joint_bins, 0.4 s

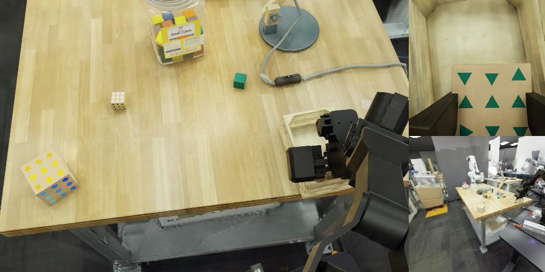R joints -50 125 83 -27 -14 -32, 338 -339 52, 40 -11 -91, -27 -96 0, 42. Camera 131 -24 743, 44 -14 -89, -35 -93 -3

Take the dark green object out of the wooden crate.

128 114 140 102 128 128 110
